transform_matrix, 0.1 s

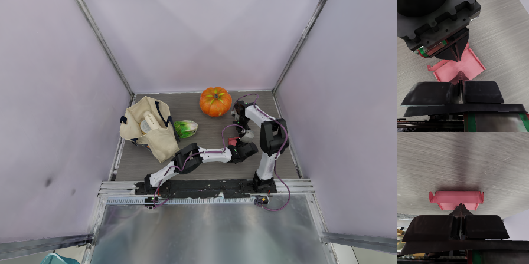R 300 -241 52, -5 -1 -100, 22 -98 0, 0. L 250 -237 44, 78 -33 -53, -39 -92 0, 0. Camera -170 16 951, 50 2 -87, -1 -100 -3
right matrix: 0.975 0.218 -0.048 0.300 0.218 -0.976 -0.011 -0.241 -0.049 0.000 -0.999 0.052; gripper: 0.000
left matrix: 0.485 -0.386 0.785 0.250 -0.205 -0.922 -0.327 -0.237 0.850 -0.002 -0.526 0.044; gripper: 0.000

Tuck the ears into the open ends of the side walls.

right matrix: 0.975 0.216 -0.053 0.311 0.216 -0.976 -0.007 -0.239 -0.053 -0.005 -0.999 0.051
left matrix: 0.490 -0.397 0.776 0.246 -0.225 -0.918 -0.328 -0.238 0.842 -0.014 -0.539 0.044
